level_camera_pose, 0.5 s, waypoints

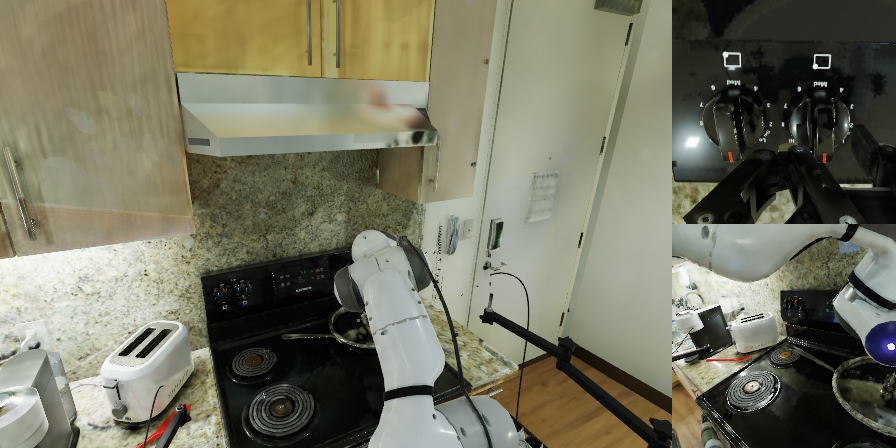R 94 620 1307, -42 23 88, -90 1 -44, 38. Camera 903, 0 31 95, 100 0 0
R524655577458523588410501456038

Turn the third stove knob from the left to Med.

R523655578459525588409500458000
